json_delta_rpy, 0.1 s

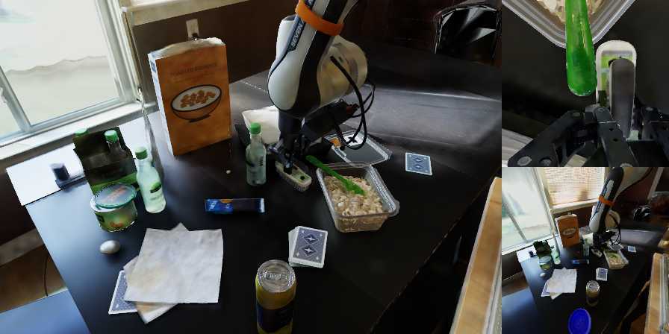R 510 -54 57, 2 -2 -100, 17 99 -2, 19. Camera 203 503 538, 49 -63 -61, -80 -60 -3

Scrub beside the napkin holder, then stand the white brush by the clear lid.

{"arm": {"rotation": {"roll": -0.2, "pitch": -0.2, "yaw": -0.1}, "grip": 0.00}}
